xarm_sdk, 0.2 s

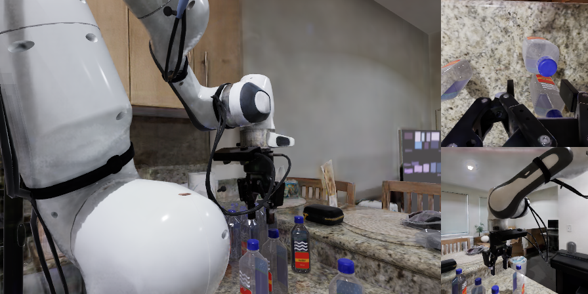R 374 157 241, 0 -2 -100, 1 100 -2, 59. Camera -88 -286 415, 61 79 1, 79 -61 -3
arm.set_servo_cartesian([374.2, 157.4, 240.9, -178.6, -0.2, 179.2])
arm.set_gripper_position(569)

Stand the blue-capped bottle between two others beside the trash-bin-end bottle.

arm.set_servo_cartesian([382.5, 179.1, 238.4, -179.7, 0.1, 177.2])
arm.set_gripper_position(567)
